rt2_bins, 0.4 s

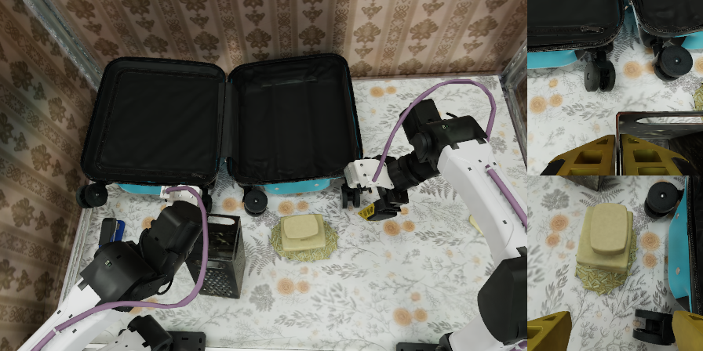R 299 -121 179, -13 66 -74, 97 22 3, 63. L 225 208 206, 61 1 -79, -7 -100 -6, 2. Camera 14 -12 898, 41 11 -90, 5 -99 -10

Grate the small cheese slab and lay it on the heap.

0 128 128 127 128 127 128 78 125 129 126 126 125 128 255
